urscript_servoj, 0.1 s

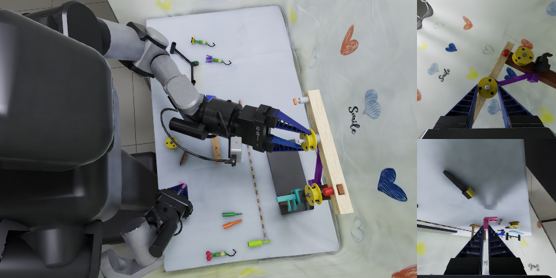R joints 30 -23 20 -135 -35 59 45, 177 -71 53, 31 49 -81, -84 54 0, 11. L joints -32 28 -45 -119 -60 34 71, 472 -45 428, 79 -52 32, 2 -50 -86, 46. Camera 254 -169 970, 3 27 -96, 99 -12 0
servoj([0.5221, -0.4057, 0.3554, -2.3542, -0.6038, 1.0311, 0.7927]) # right
rq_move(229) # right
servoj([-0.5536, 0.4888, -0.7941, -2.0710, -1.0388, 0.5976, 1.2416]) # left
rq_move(143) # left

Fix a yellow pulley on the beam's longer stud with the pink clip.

rq_move(255) # right
servoj([-0.5533, 0.4898, -0.7941, -2.0724, -1.0383, 0.5976, 1.2416]) # left
rq_move(170) # left
